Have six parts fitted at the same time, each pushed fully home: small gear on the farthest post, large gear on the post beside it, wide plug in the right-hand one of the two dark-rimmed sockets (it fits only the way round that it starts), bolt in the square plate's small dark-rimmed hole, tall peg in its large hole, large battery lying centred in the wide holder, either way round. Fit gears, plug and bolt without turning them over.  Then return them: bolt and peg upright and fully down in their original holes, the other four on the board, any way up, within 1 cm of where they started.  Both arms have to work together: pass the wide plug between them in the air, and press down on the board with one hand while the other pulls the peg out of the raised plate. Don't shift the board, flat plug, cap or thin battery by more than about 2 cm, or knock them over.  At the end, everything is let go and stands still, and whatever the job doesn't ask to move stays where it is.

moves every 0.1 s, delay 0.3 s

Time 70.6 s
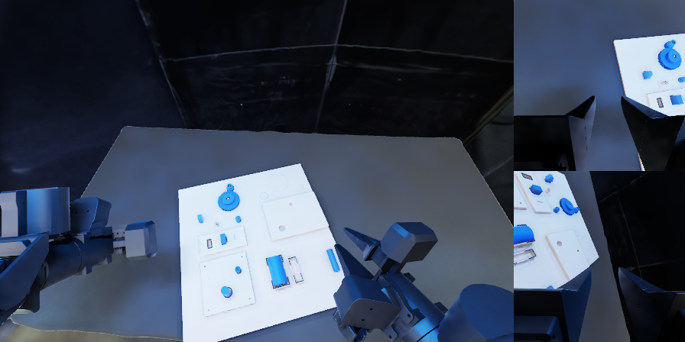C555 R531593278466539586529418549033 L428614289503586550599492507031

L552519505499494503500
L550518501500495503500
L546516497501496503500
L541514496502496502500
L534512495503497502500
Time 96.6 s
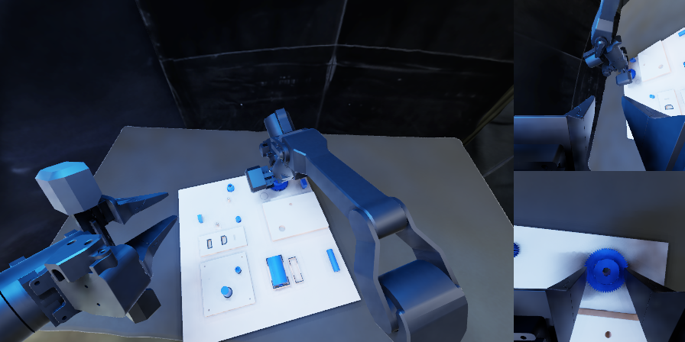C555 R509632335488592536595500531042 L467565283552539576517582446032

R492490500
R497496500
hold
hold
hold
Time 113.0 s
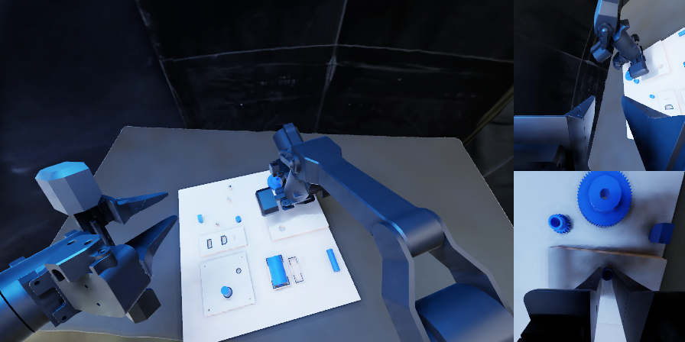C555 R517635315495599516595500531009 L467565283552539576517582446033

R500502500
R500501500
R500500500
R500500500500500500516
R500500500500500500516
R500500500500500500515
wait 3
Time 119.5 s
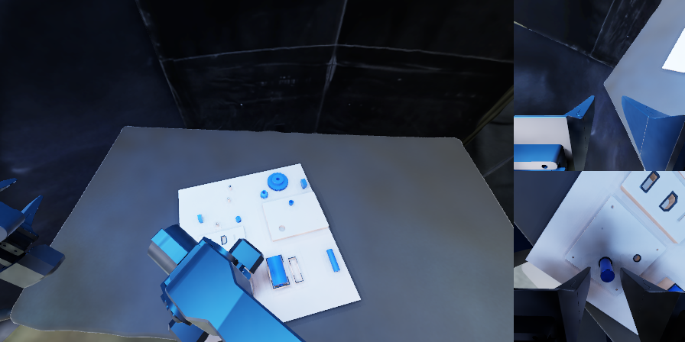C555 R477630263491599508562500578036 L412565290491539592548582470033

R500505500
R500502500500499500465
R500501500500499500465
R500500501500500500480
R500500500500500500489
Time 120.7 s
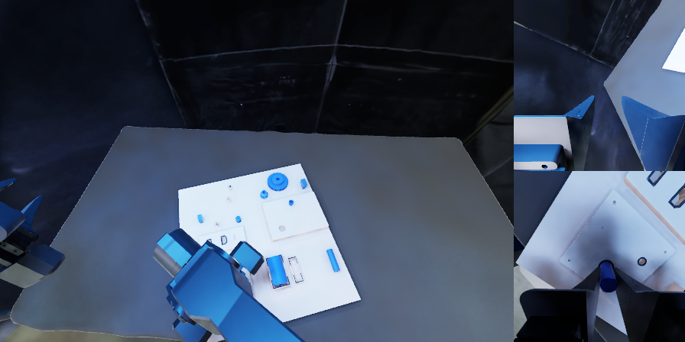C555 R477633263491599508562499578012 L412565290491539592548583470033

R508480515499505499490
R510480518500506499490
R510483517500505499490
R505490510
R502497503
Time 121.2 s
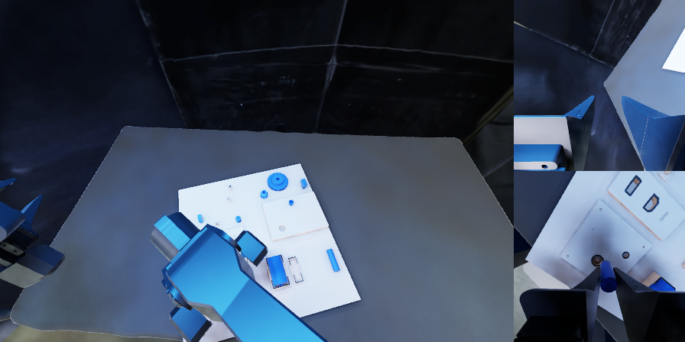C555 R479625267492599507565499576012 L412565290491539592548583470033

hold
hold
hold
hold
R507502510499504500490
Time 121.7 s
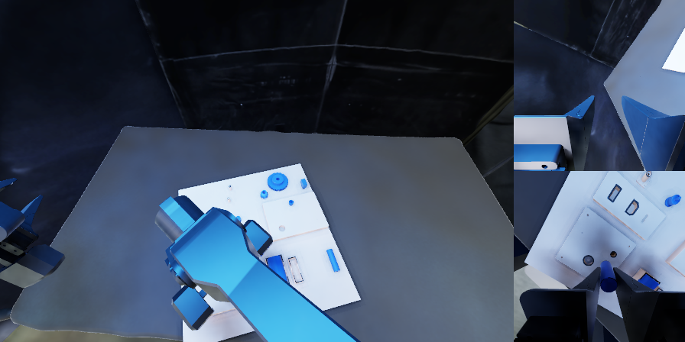C555 R481622270493599507568499573012 L412565290491539592548583470033

R525506535498512499490
R547512560497521498490
R564515569496526497490
R566516560496524497490
R549511538497517499490
R521505515499507500490
R503500503
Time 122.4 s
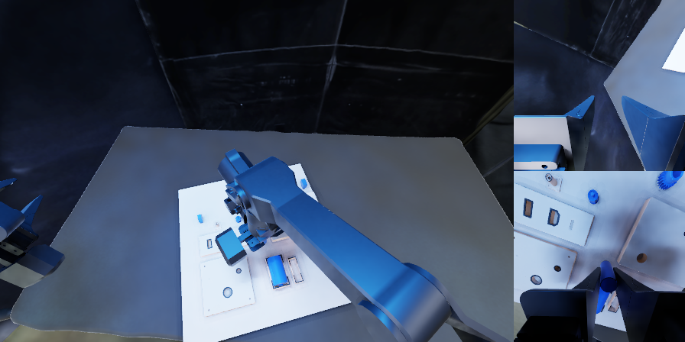C555 R501627292498600504586500550012 L412565290491539592548583470033

hold
hold
hold
hold
R499502500
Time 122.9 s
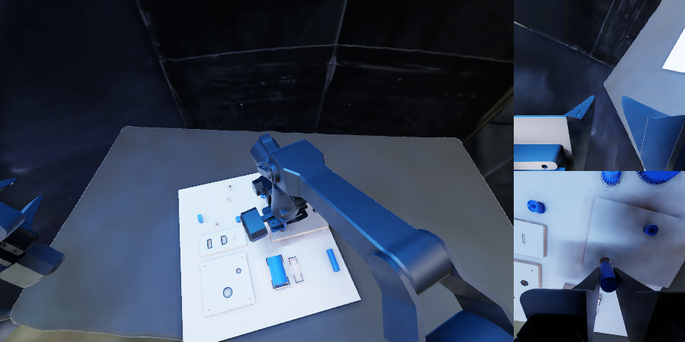C555 R510629299499600503591500541012 L412565290491539592548583470033

R500504500
R500505499499500499490
R500503500
R500503500
R500503500
R499503500
R499503501
R500503501502500501490
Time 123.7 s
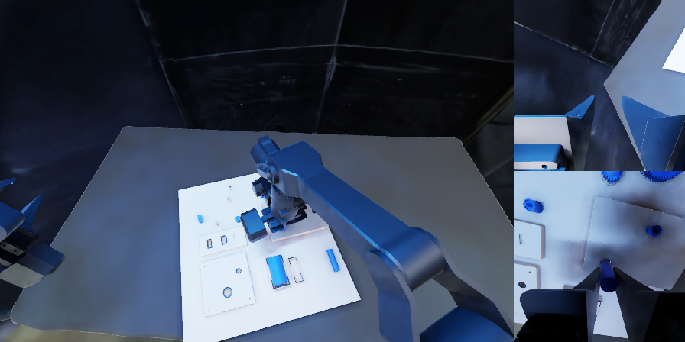C555 R510630299500600502591500541012 L412565290491539592548583470033

R500503501504500502490
R500504499504500502490
R500504499504500502490
R500505499504500502490
R500504499503500501490
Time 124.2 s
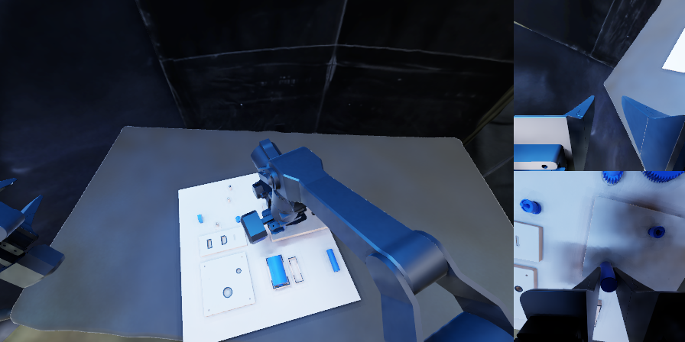C555 R510632299498600505591500541012 L412565290491539592548583470033

R500503499
R500504500
R500504500
R500503500
R500503500
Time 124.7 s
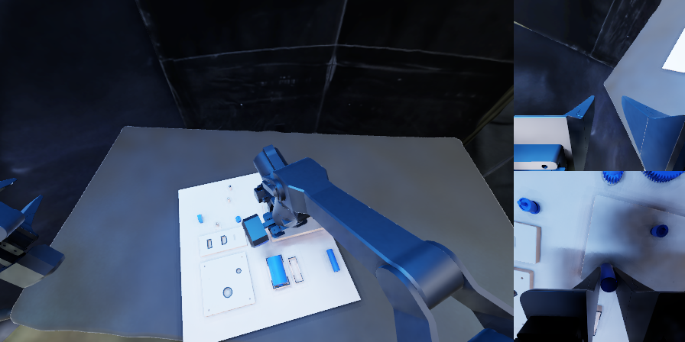C555 R510634298496599510591500541012 L412565290491539592548583470033

R500502500
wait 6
R500500500
R500498500
R500499500500500500517
R500499500500500500517
R500500499500500500516
hold
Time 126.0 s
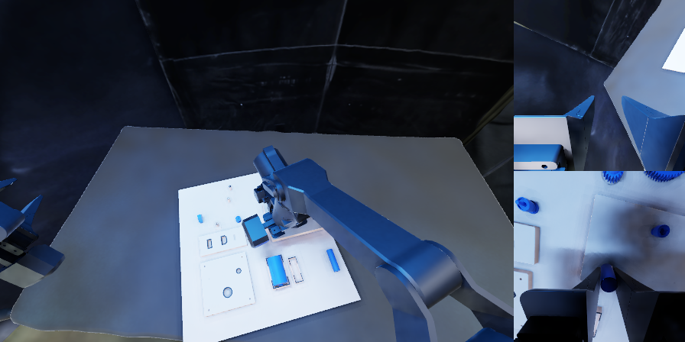C555 R510634298496599510591499541013 L412565290491539592548583470033

hold
hold
hold
R501490500
R501481500
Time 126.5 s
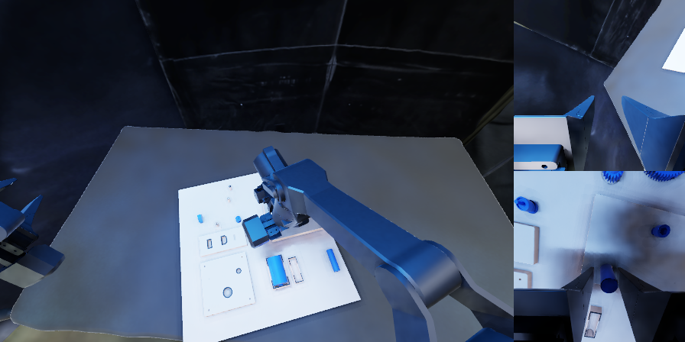C555 R510634298496599510591499541028 L412565290491539592548583470033

R500475500500499500500
R500474498500498500500
R499476494500492499540
R497478491500486499540
R497479489499483498536
R497479489500484498514
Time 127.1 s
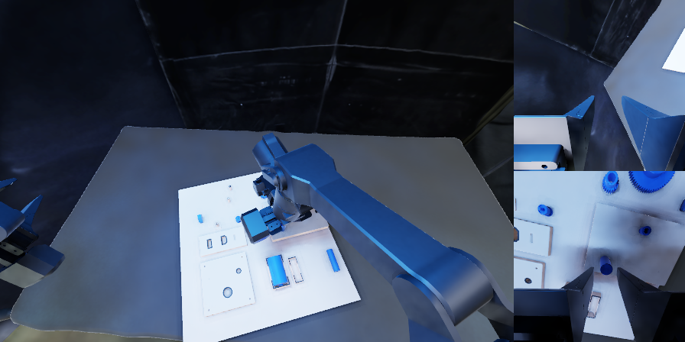C555 R510624298496599510590499543035 L412565290491539592548583470033

R498482491500487499500
R498486493500489499500
R499493496500494499500
R500498499
hold
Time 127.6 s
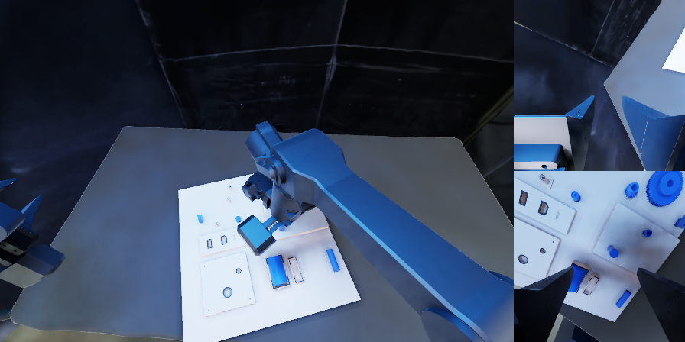C555 R508615294496600508577498563079 L412565290491539592548583470033

hold
hold
R500501499500499500500
R499503496499494499500
R498506493500488499500
R497509490500482498500
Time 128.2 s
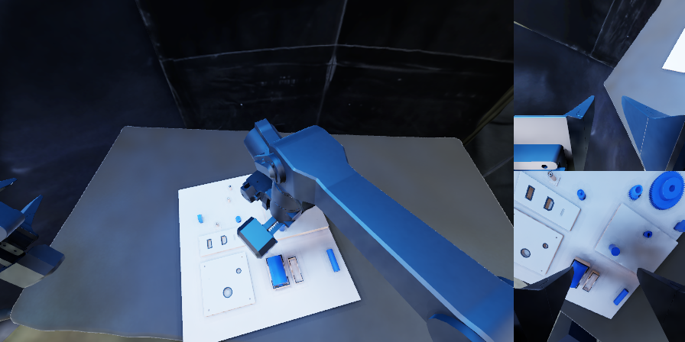C555 R508613293496600508574498567078 L412565290491539592548583470033

R496512486499478498500
R496513484499474498500
R496515482500472498500
R496515481500470497500
R498516480499470497500
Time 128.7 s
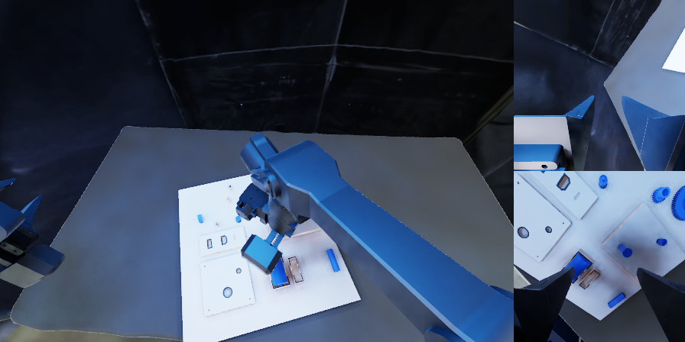C555 R507617288497600505553497585078 L412565290491539592548583470033

R499515481499471498500
R499514481499473498500
R499513483499476499500
R500511485499479499500
R501508489500484499500
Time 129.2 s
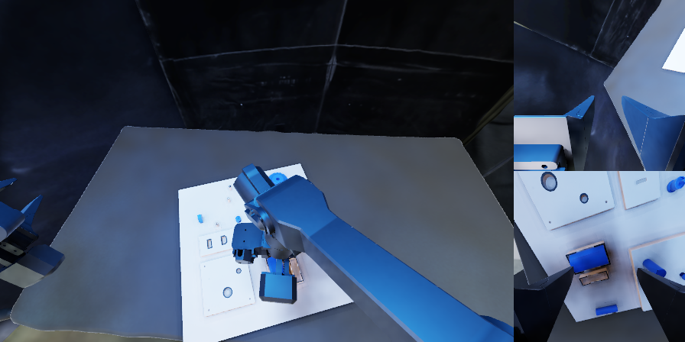C555 R505625279498600502506498600078 L412565290491539592548583470033

R500504494500491499500
R500501497500496500500
hold
hold
hold
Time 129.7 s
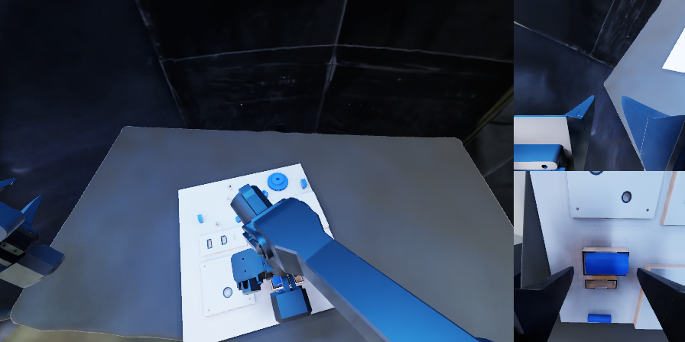C555 R505629273499600500478500598078 L412565290491539592548583470033

hold
R500505501
R500509502
R500511501
R500510500
R500507500
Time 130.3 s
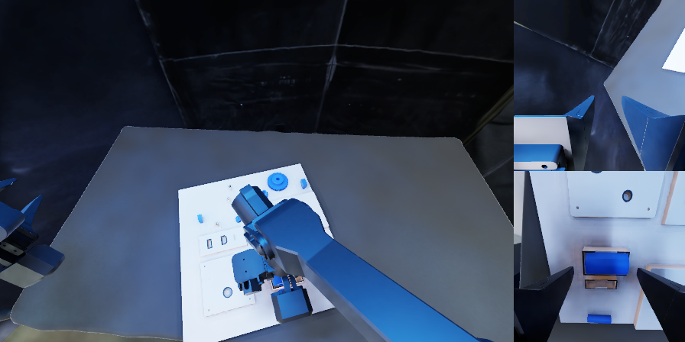C555 R505630273499600500478500597078 L412565290491539592548583470033

R500504500
R500502500500500500460
R500501499500500500460
R500501500500500500460
R500501500500500500460
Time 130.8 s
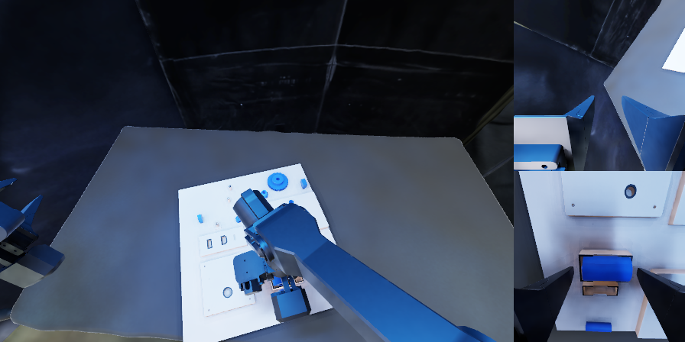C555 R505633273499600500478500597078 L412565290491539592548583470033

R500500500500500500460
R500501500500500500460
R500495500
R500490500
R500487500
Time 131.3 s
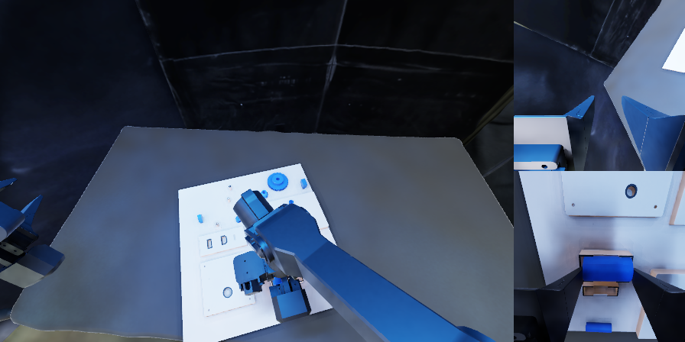C555 R505633273499600500478500597053 L412565290491539592548583470033

R500486500
R500486500
R500486500
R508483502
R516479504
R521479505
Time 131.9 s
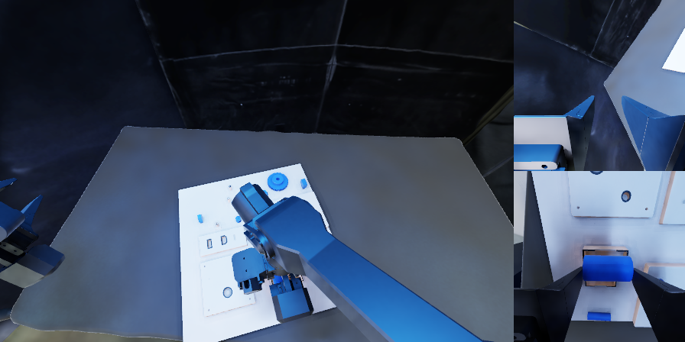C555 R505627273499600500478500597053 L412565290491539592548583470033

R520482505
R512490503
R503496501
hold
hold
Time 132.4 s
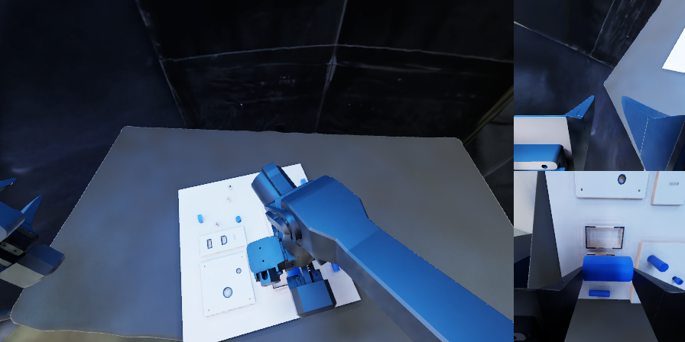C555 R513619275499600500478500597053 L412565290491539592548583470033

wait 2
R508507503
R528525506
R543539505500499499490
R538534501
R518515500
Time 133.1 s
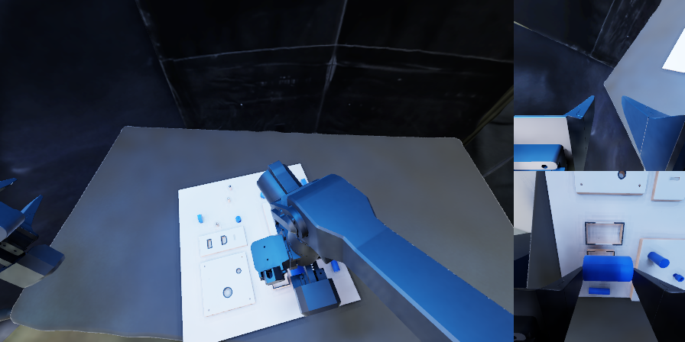C555 R516621275498600500478500598053 L412565290491539592548583470033

R503503501
hold
hold
hold
R499505500
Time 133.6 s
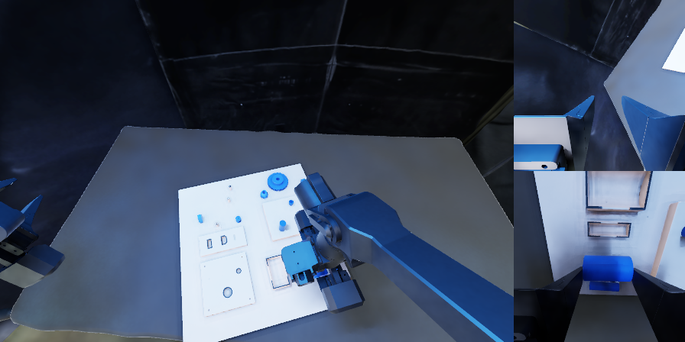C555 R527631276499600500477500597053 L412565290491539592548583470033

R499510500
R500508500
R500504500
hold
R500502499
R500501500500500500520
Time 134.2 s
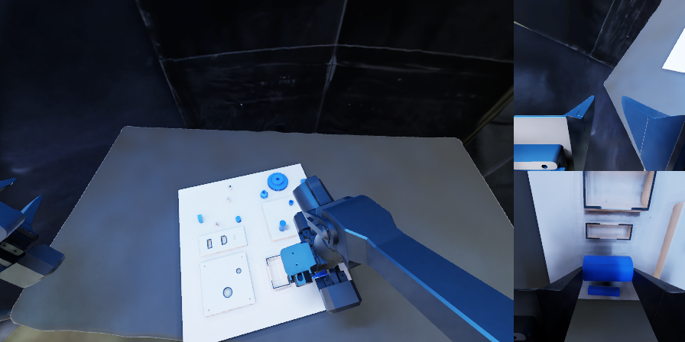C555 R527633276499600500476500597053 L412565290491539592548583470033

R501501500500500500520
R501500500500500500519
hold
hold
hold
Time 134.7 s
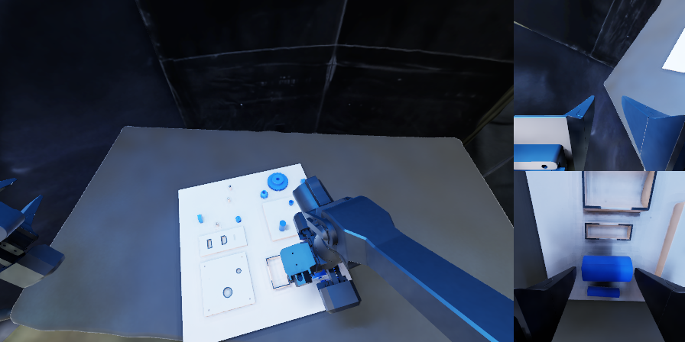C555 R527634276499600500476499597072 L412565290491539592548583470033

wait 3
R501490501500502500500
R501480501500503501500
R505473504502509502507
R509473506503514504507
R511473508503517505500
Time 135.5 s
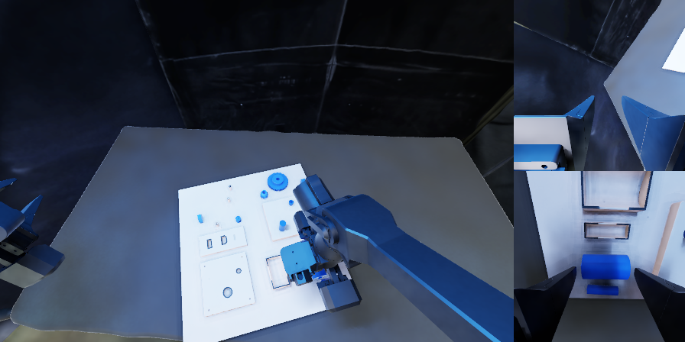C555 R527633277499600501477499597072 L412565290491539592548583470033

R511472508503517505500
R510471508503518505500
R511472507503518504500
R511472507503517504500
R511472508503517505500
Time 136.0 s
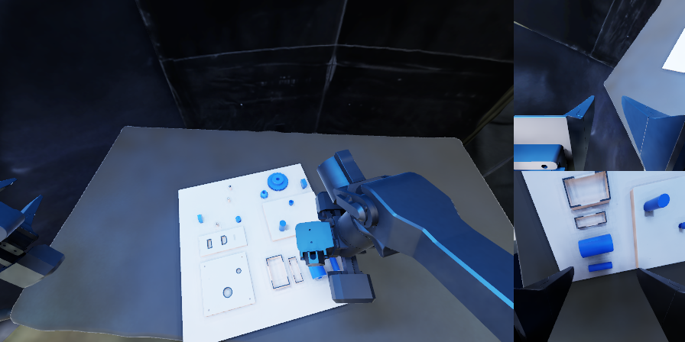C555 R531619279494600505500495600078 L412565290491539592548583470033

R509477507502515504500
R508481505502512503500
R504490503501506502500
R501497501
hold
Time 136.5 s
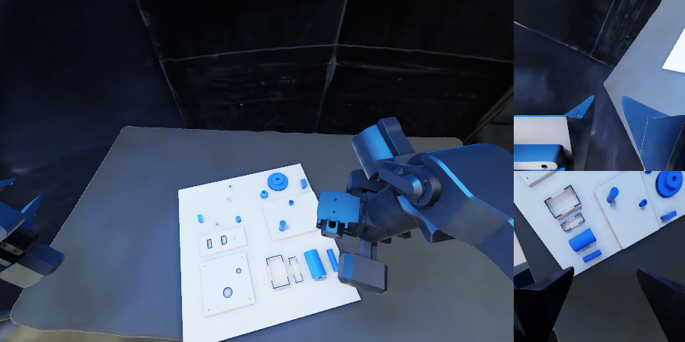C555 R537605283489598514531490595078 L412565290491539592548583470033

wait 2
R503499501501503501500
R509494502502512504500
R517488504504524507500
R524484505505533510500
R529481506506537513500
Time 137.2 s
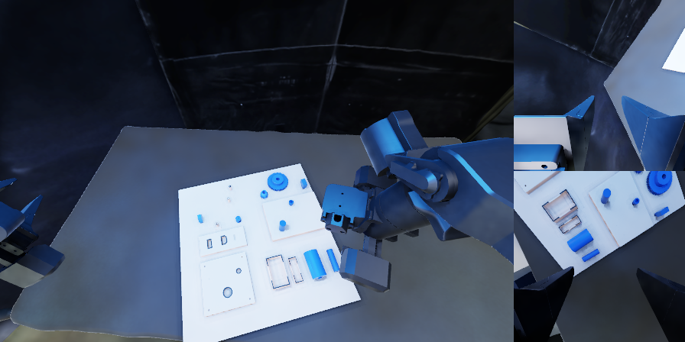C555 R539603284488598516538490592078 L412565290491539592548583470033

R530479504507537514500
R528481502506534513500
R522484500505527511500
R514490500503517507500
R505496500501507503500
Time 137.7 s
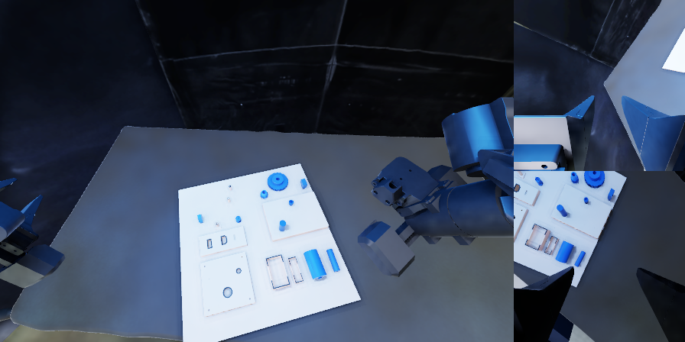C555 R551595286485593532580493559078 L412565290491539592548583470033

hold
hold
hold
hold
hold
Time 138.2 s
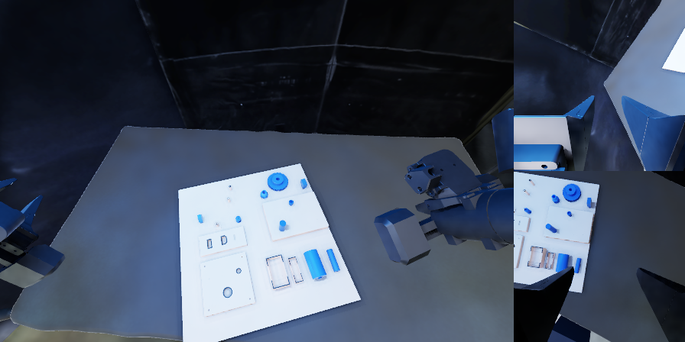C555 R557591286485590540594500535078 L412565290491539592548583470033

hold
hold
hold
hold
hold
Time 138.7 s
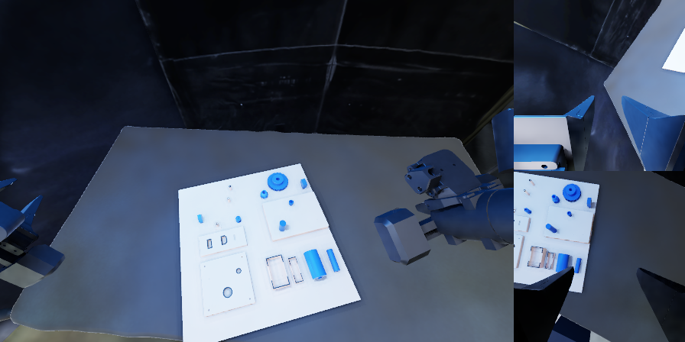C555 R557591286485590540594500535078 L412565290491539592548583470033

hold
hold
hold
hold
hold
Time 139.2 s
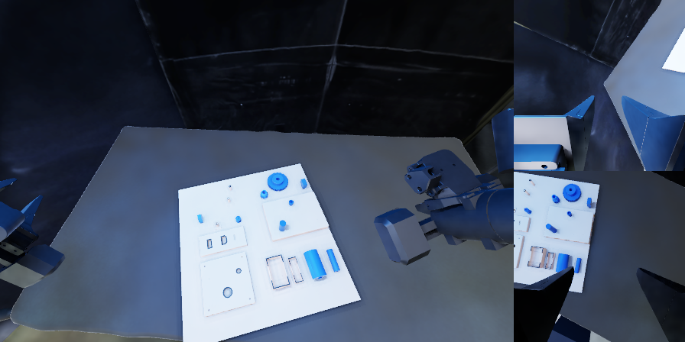C555 R557591286485590540594500535078 L412565290491539592548583470033

done
